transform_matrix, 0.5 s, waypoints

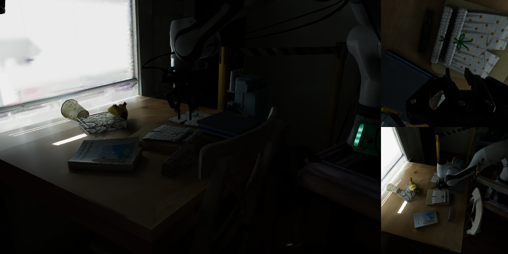R 493 403 91, 1 -3 -100, 72 70 -2, 38. Camera -438 1104 449, 75 -58 -33, -62 -79 0
matrix: -0.696 0.718 0.007 0.493 0.717 0.696 -0.030 0.403 -0.027 -0.016 -1.000 0.091; gripper: 0.038

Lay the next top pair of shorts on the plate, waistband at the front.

matrix: -0.536 0.844 -0.003 0.452 0.844 0.536 0.000 0.432 0.001 -0.003 -1.000 0.093
